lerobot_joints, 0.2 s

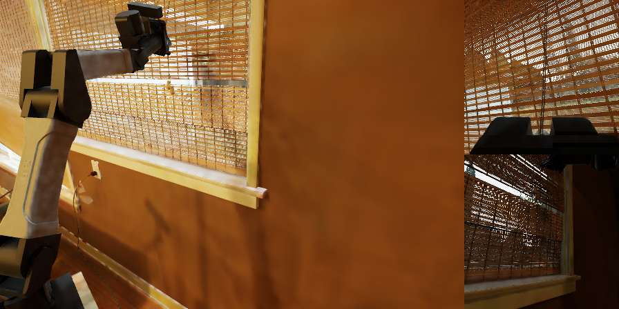R joints 35 119 125 19 6 9, 515 346 499, 80 43 43, 54 -82 -18, 2. Camera 44 -451 398, 66 67 -32, 71 -70 0
{"j1.pos": 35.0, "j2.pos": 118.7, "j3.pos": 125.0, "j4.pos": 19.0, "j5.pos": 6.1, "j6.pos": 8.8, "grip.pos": 3}

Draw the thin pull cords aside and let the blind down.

{"j1.pos": 34.8, "j2.pos": 118.7, "j3.pos": 124.9, "j4.pos": 18.5, "j5.pos": 6.2, "j6.pos": 8.7, "grip.pos": 0}
